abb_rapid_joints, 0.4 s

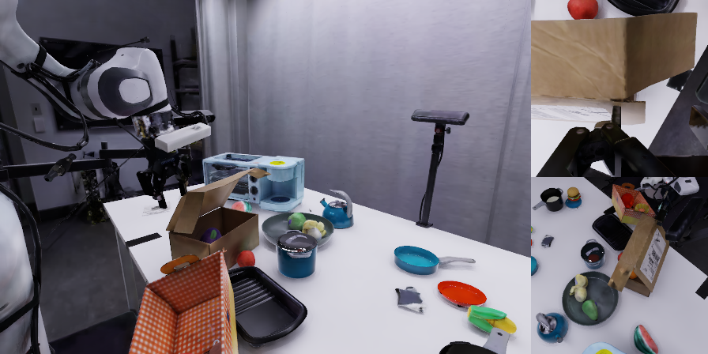R joints 8 -29 35 -153 17 136 -82, 317 273 228, 14 3 -99, -91 -38 -14, 66. Camera 105 -411 458, 57 78 -25, 81 -59 -3
MoveAbsJ [8.0,-28.9,35.3,-152.9,16.8,135.8,-82.3], vmax, fine, tool0;
g_MoveTo 65.7;

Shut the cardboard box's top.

MoveAbsJ [8.2,-17.9,24.8,-157.1,22.7,144.9,-98.0], vmax, fine, tool0;
g_MoveTo 66.0;
